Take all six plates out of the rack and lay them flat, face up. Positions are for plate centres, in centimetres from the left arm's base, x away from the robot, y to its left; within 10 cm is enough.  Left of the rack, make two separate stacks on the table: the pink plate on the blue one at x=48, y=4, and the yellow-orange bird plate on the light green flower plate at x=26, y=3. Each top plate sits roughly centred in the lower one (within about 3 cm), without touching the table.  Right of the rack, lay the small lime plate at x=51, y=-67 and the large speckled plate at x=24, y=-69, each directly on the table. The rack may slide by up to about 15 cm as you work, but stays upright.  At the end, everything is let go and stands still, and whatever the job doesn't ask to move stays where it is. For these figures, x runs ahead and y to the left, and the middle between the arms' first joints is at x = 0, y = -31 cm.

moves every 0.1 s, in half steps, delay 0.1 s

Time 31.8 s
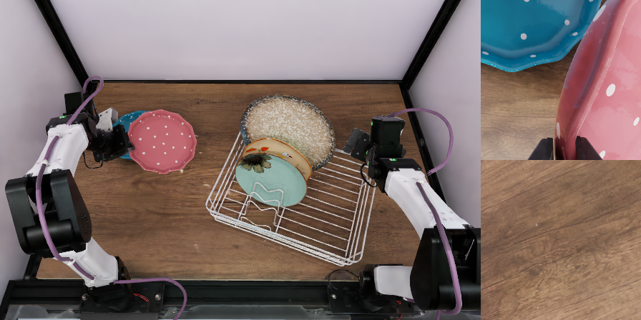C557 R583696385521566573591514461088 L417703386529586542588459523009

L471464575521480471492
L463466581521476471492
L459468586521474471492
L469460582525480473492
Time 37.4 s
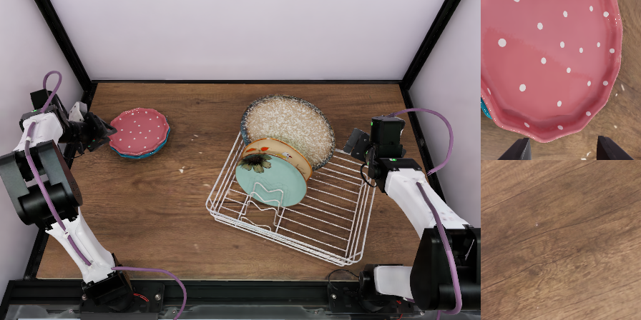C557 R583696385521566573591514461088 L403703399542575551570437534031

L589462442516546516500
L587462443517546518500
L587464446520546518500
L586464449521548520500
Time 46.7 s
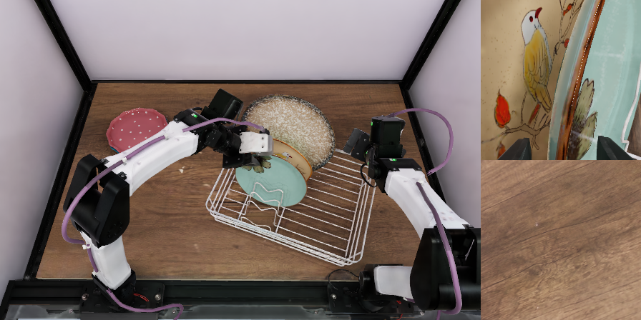C557 R583696385521566573591514461088 L506693372563576515497521402031

L500494500
L501496497
L501496497
L501496497
L499496498
L499496498
L501496497
L501496497
L501496497500502500468
L501496497500502500468
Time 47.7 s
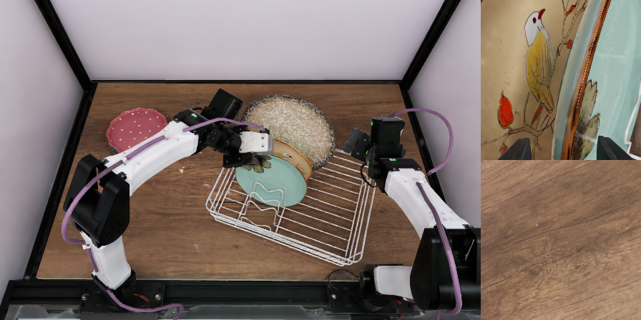C557 R583696385521566573591514461088 L506693372563576515497522402025

L501496497500502500482
L501498497500500500494
L499498498500500500494
L499498498500500500493
L499484498509500496493
L499470496518502490493
L502440503519502489493
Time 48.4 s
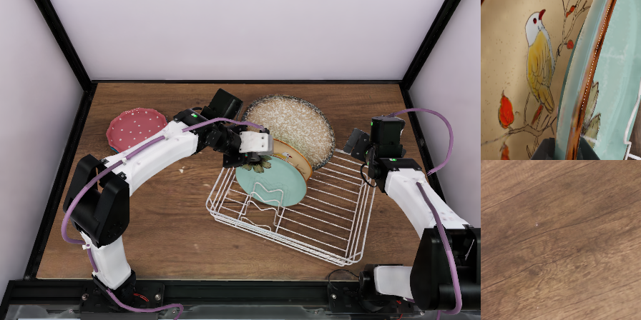C557 R583696385521566573591514461088 L506693372563576516497522403007

L508412516519500489494
L515388529515500490494
L518366534515500490494
L523344533514502488494
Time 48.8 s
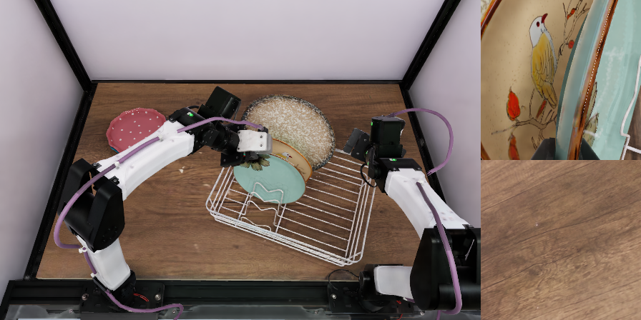C557 R583696385521566573591514461088 L505686372563576518497525403007

L521346531510502490494
L509366528501494487494
L495386518492484484494
L471424503481474476494
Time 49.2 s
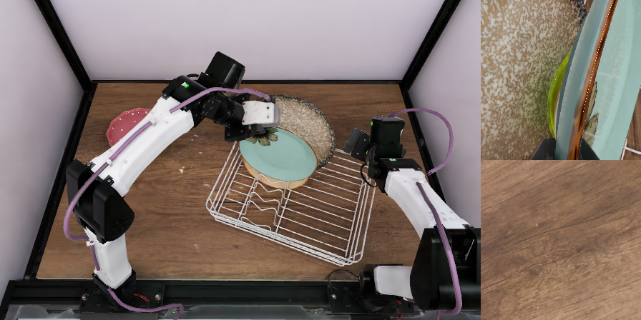C557 R583696385521566573591514461088 L508665376565572522498530405007

L461448495474466469494
L452462489472462463494
L446452481477460455494
L449434479486460447494
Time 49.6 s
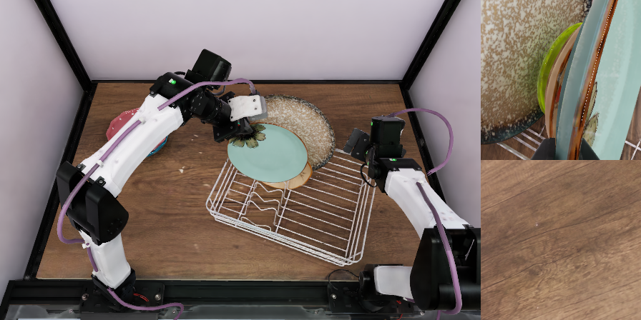C557 R583696385521566573591514461088 L499668375562576521517514402007

L454430483492460442494
L455438484493462440494
L454448490494462441494
L454458493492462442494
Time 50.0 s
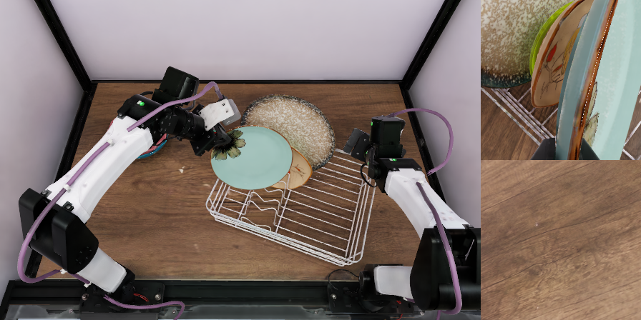C557 R583696385521566573591514461088 L486670370565571528541499409007

L452460494493462444494
L451460492493464444494
L451462492493464444494
L476450500502478453494
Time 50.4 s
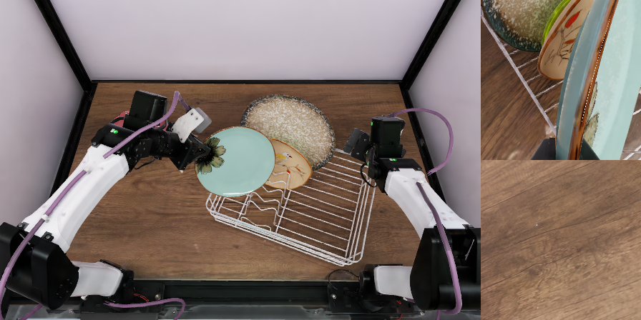C557 R583696385521566573591514461088 L473675366567565537561481423007

L476454500503478454494
L472458498503478454494
L477460499506484459494
L468464495503480459494
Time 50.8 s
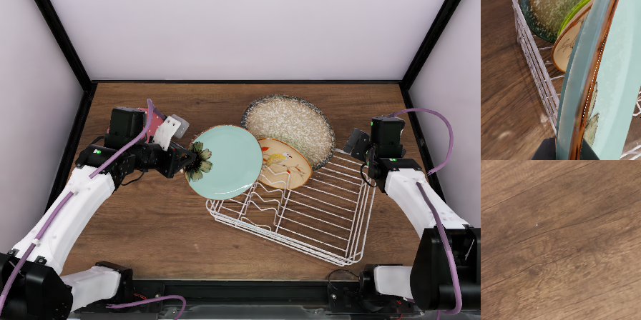C557 R583696385521566573591514461088 L465678363567560544570467437007

L466464496503480459494
L477464499506486462494
L466470496503482462494
L465472495503482462494
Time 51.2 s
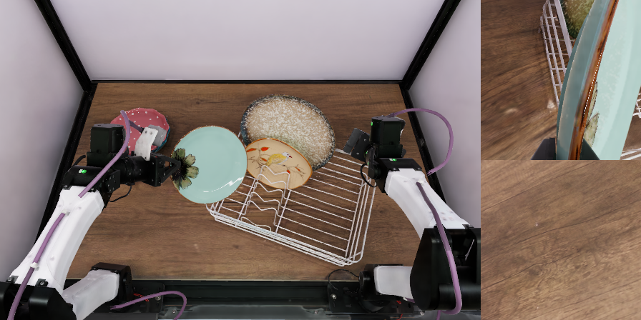C557 R583696385521566573591514461088 L456682361565557550576456452007

L475470495504488463494
L464476493502482464494
L464480490502484464494
L476480490504490466494
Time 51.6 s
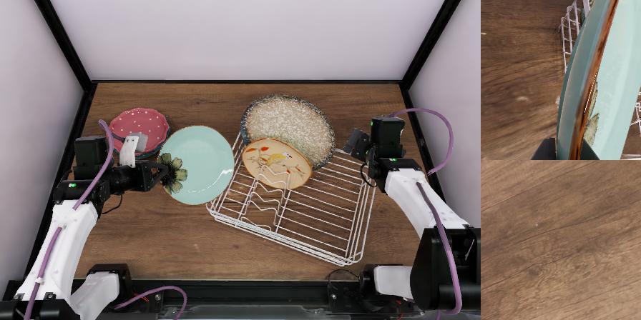C557 R583696385521566573591514461088 L448685359562554557577445467007

L466486489502484467494
L465492488501484466494
L475490488502490467494
L467498486499486467494
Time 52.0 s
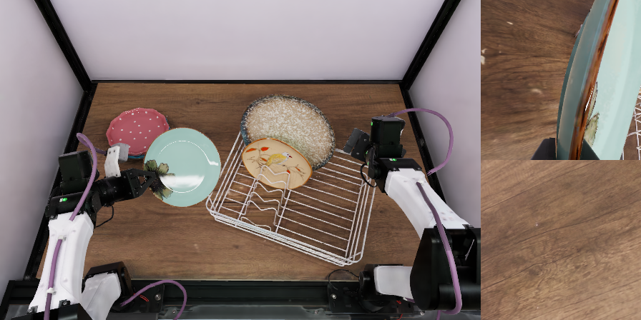C557 R583696385521566573591514461088 L437691356557551564575435486007

L467502484499488467494
L479498483500492468494
L470506481499488470494
L473510482500490468494
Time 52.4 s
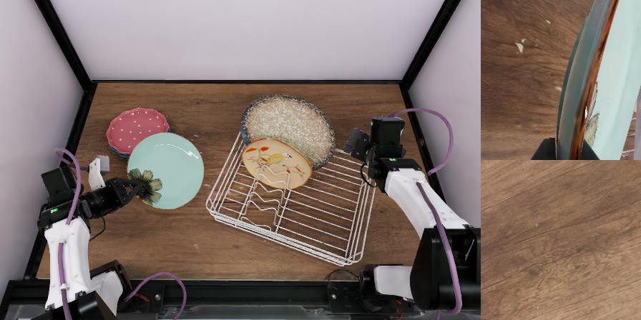C557 R583696385521566573591514461088 L429695354552552568570429501007

L482506484503494469494
L473516485500490468494
L473518485502488467494
L480510489505492468494
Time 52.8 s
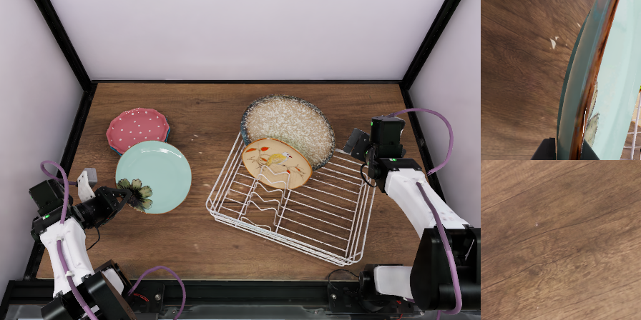C557 R583696385521566573591514461088 L422702350546554570563424517007

L475518488505488468494
L475518488505486468494
L482512491507488468494
L477520491505484468494
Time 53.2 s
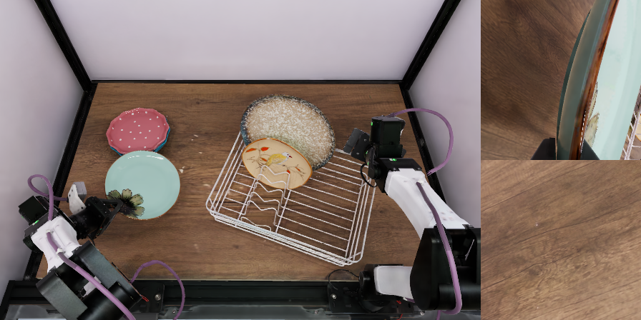C557 R583696385521566573591514461088 L414710347542556571552421532007

L477524494505482468494
L481520496509484470494
L478526500508480473494
L480526506509480477494
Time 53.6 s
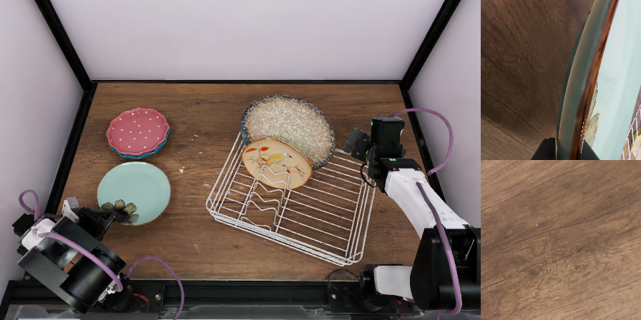C557 R583696385521566573591514461088 L409718343540558572538419544007

L481528508509480477494
L487516509510484479494
L491512511510486483494
L495508513512490485494
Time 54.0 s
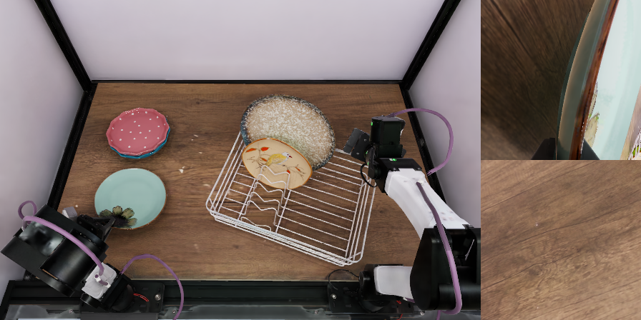C557 R583696385521566573591514461088 L406725342537558573530419550007

L498512511512490485494
L500510510510492483494
L501504509511492488494
L502502511512496489494
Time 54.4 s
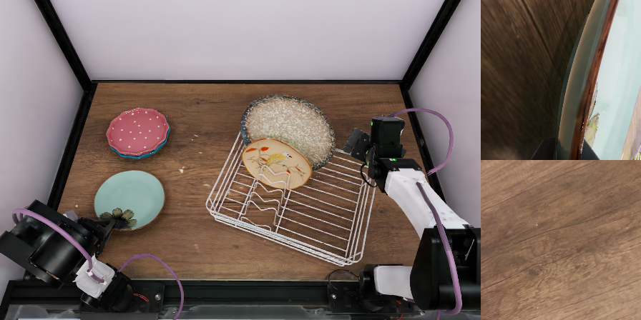C557 R583696385521566573591514461088 L405729342536557574526418551007

L503506508510496490494
L503510508508498490494
L503512505507498493494
L504510502505498494494
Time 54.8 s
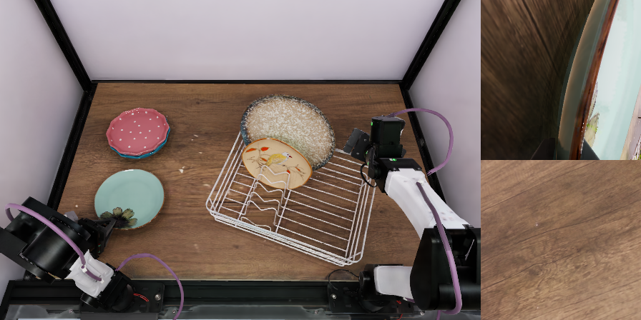C557 R583696385521566573591514461088 L405730343536554576524416549007

L503508501504498495494
L504506499501498494494
L504504499
L503504498
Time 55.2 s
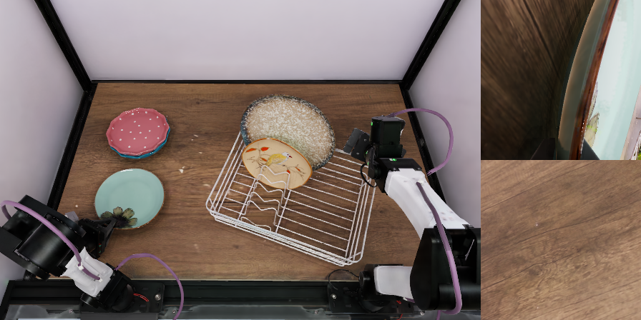C557 R583696385521566573591514461088 L405730344536553577523415548007

L503504498
L503504498
L503502498
hold
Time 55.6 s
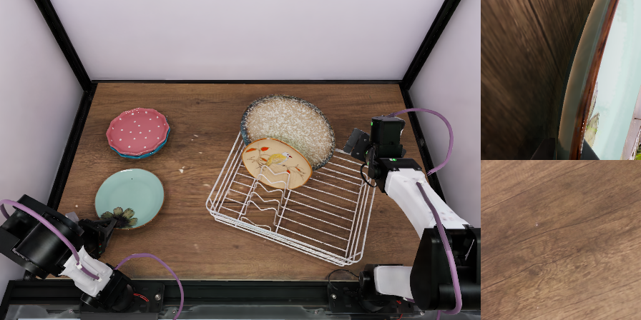C557 R583696385521566573591514461088 L405730344536552577522415548007

hold
hold
L503500501499500498524
L503498501497500499524
L504496502497500499521
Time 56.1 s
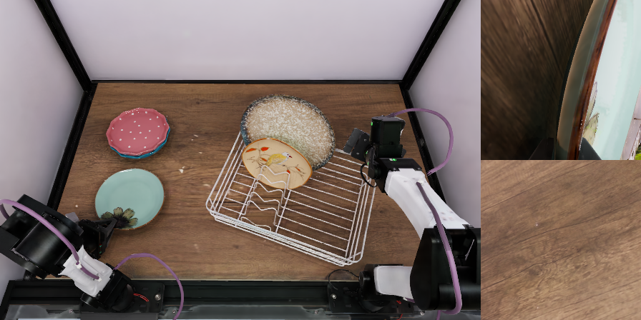C557 R583696385521566573591514461088 L406730344537551578521414547018

L503498498491500501500
L497494485492500503500
L490490475493500505500
L485482464
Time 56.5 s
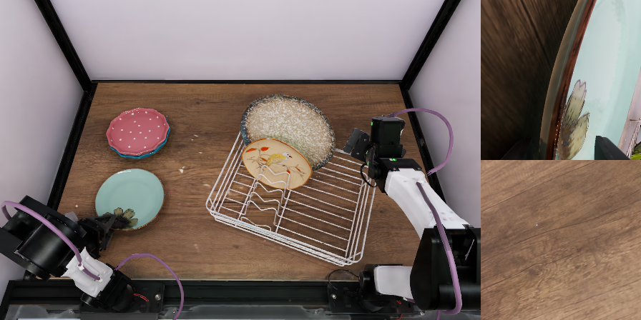C557 R583696385521566573591514461088 L406729343536552578520414548029

L477476460499504506500
L481458465500508507500
L493444468499510503500
L514438481505518507507
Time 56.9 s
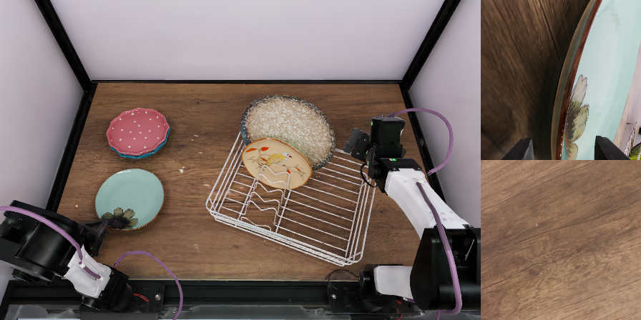C557 R583696385521566573591514461088 L401726338532552579519415549029

L522434490509524513507
L540432502516532523500
L550432509521536527500
L558434518524540532500
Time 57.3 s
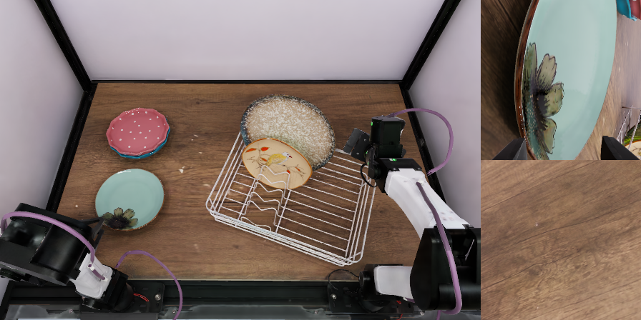C557 R583696385521566573591514461088 L403718337536551578528414543036

L564436527529542531500
L569438533532540529500
L571442536532538526500
L575448536531536525500
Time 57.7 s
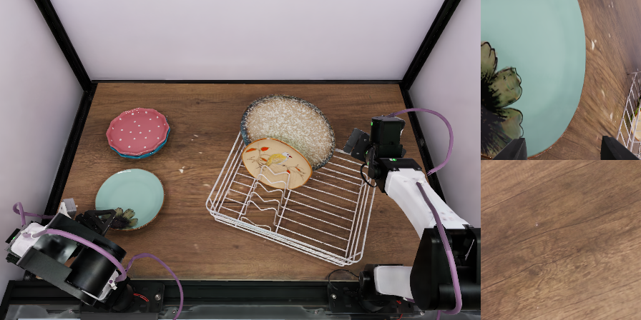C557 R583696385521566573591514461088 L412711340543550575551418525036

L575454536530534523500
L572458538529532521500
L568458543531532520500
L566460544529530521500
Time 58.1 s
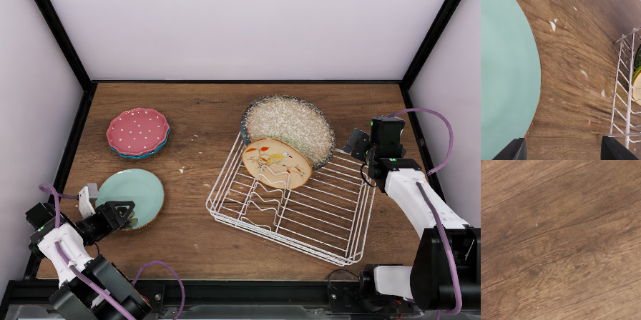C557 R583696385521566573591514461088 L425705344552547571566425501036

L563462547529530524500
L560466549528526527500
L555466552529524531500
L556468554531524532500
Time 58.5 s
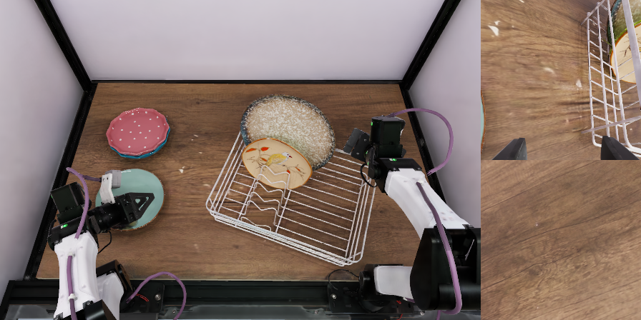C557 R583696385521566573591514461088 L438700349562544565571434476036

L554466558533524534500
L553460560535524534500
L555450567538524535500
L557440570545526535500
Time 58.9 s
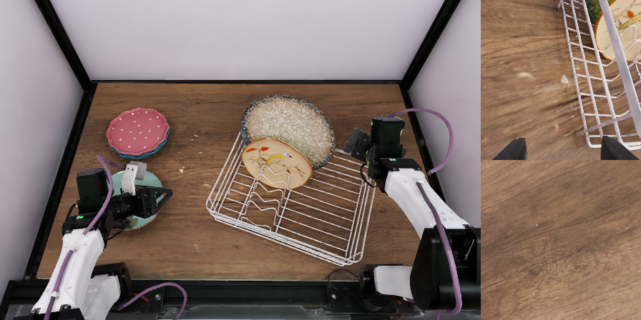C557 R583696385521566573591514461088 L449700352568547556572445458036

L560436570551528536500
L562434569554530536500
L565438567551530536500
L568438568551532536500
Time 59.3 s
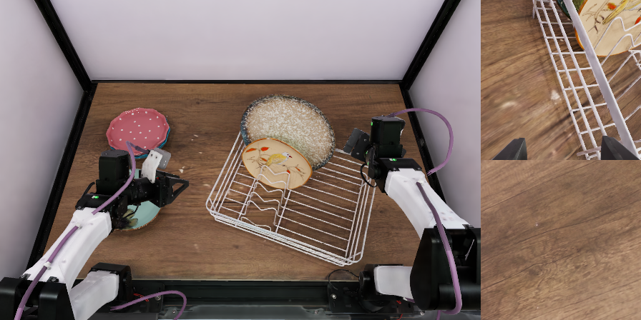C557 R583696385521566573591514461088 L459697358571550550570461440036

L568440565551532536500
L570442564550534534500
L570446561550534534500
L573450557547536533500
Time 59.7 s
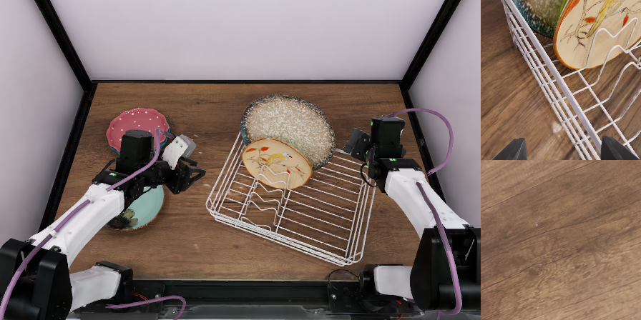C557 R583696385521566573591514461088 L470692365572553544561482423036

L573456554545536535500
L574460551544536536500
L574464549542536534500
L551470536534526525500
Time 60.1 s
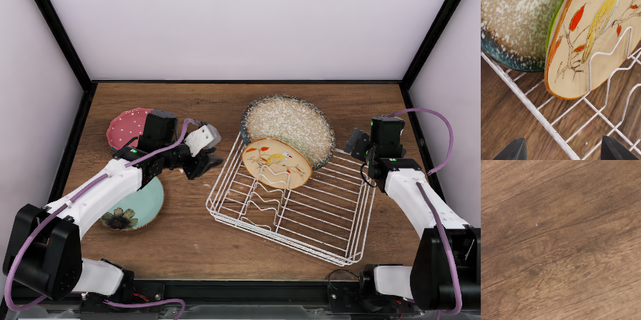C557 R583696385521566573591514461088 L482688372573557539545503411036

L546474532531524525500
L541474528530522523500
L549470532529522521500
L539474525526518516500
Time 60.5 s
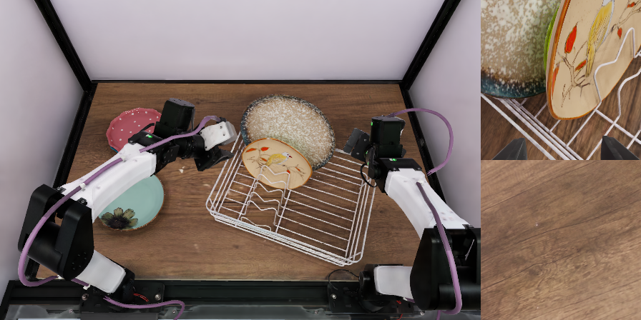C557 R583696385521566573591514461088 L489687376571561535532516407036

L529476521522514514500
L525478519521512513500
L529472521520512511500
L531474520520512511500
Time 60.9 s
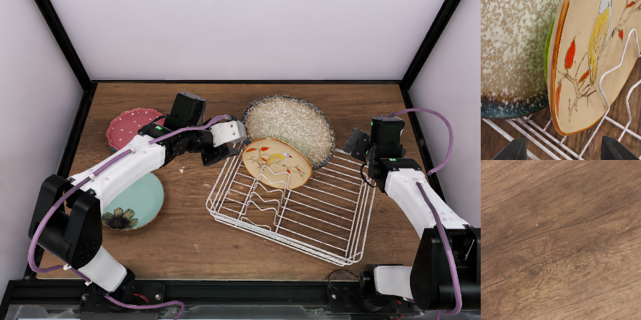C557 R583696385521566573591514461088 L493687378570563533524523406036

L528474520518510509500
L527476518518510509500
L527476518518510509500
L524476518517508508500
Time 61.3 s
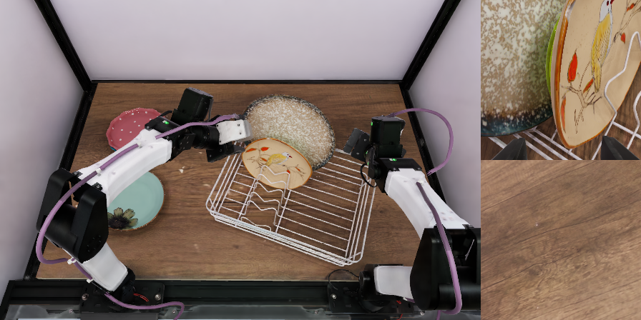C557 R583696385521566573591514461088 L496686379569565532518528406036

L519474514515506504500
L513476513512504504500
L512476511511502502500
L512474511513502501500
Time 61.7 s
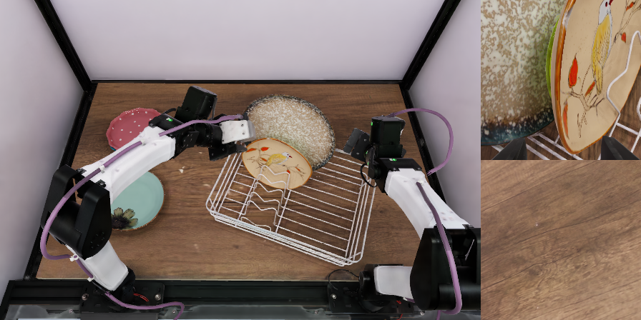C557 R583696385521566573591514461088 L497686380568566531514530406036

L512476511512502499500
L511478509510500500500
L508482509507500500500
L505490507
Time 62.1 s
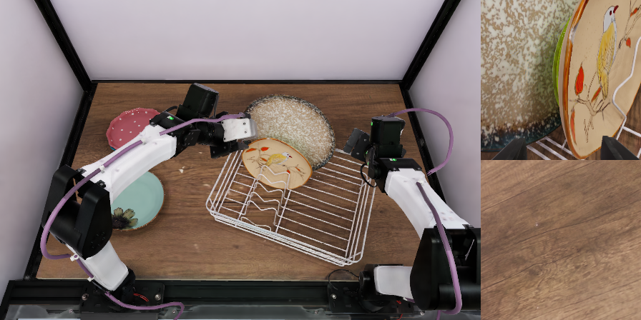C557 R583696385521566573591514461088 L498684381568565533514533407036

hold
hold
hold
hold
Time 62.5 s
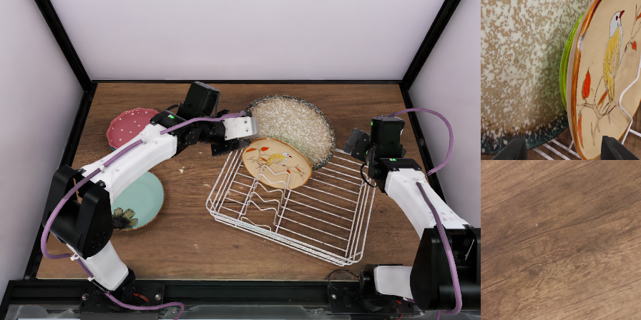C557 R583696385521566573591514461088 L498683381568565534514535407036

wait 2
L504508499
L512514499502500499500
L522524500503500498500
L530534501
L528542502502500499500
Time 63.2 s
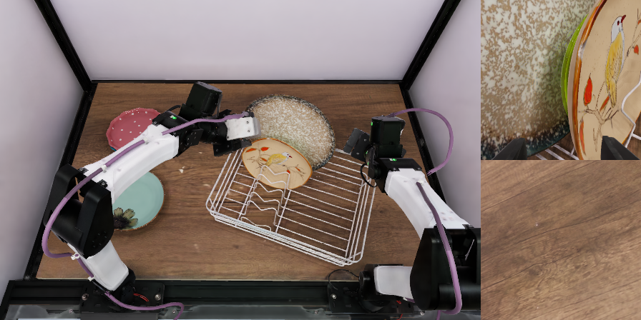C557 R583696385521566573591514461088 L500684382569564535513537408036

L523544506
L517538508
L514532507
L513528505
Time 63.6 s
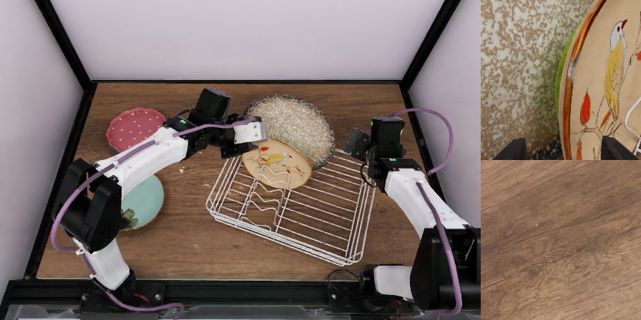C557 R583696385521566573591514461088 L505688383569563535511538408036

L513528505
L511524505
L511522505
L512518507
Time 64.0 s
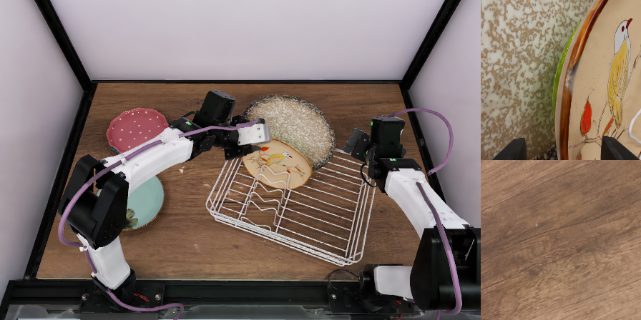C557 R583696385521566573591514461088 L506691384569564535511538408036

L513514505
L511510505
L508504504
L505498504
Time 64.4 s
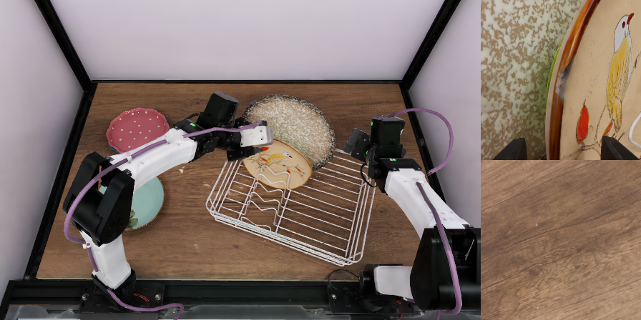C557 R583696385521566573591514461088 L508694384568565534511537408036

L504496502
L504496502
L502496503
hold
